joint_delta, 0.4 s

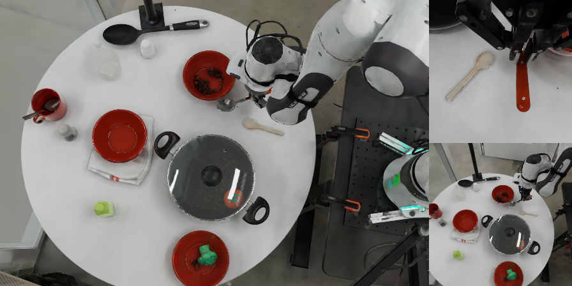R joints -32 38 5 -133 -20 170 -40, 448 -195 79, 0 0 -100, 52 -85 0, 14. Camera 500 254 1437, 3 -21 -98, -98 -18 1

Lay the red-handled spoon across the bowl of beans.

R496486505491502491497486
